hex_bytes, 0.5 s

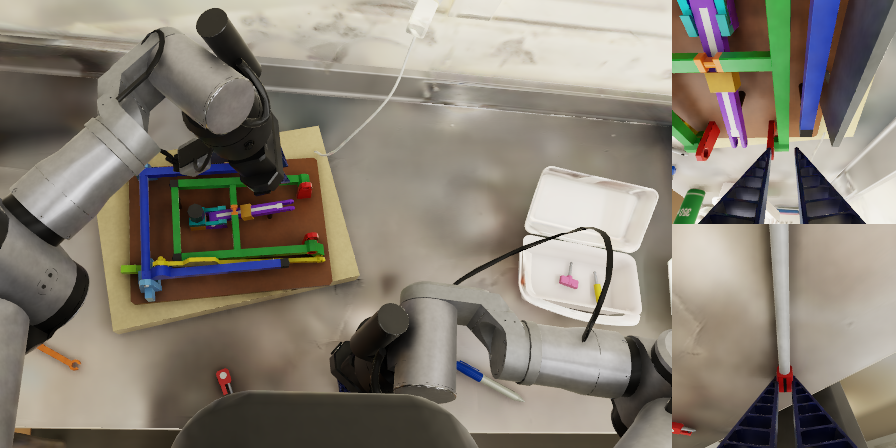R 141 863 20, -12 98 -13, 75 0 -66, 15. L 26 769 345, 34 94 4, -13 0 99, 25. Camera 878, 13 94 32, 99 -14 0

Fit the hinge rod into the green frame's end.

8077FA7FA7FF80A805FFF7FB8108B68077E27FACC5
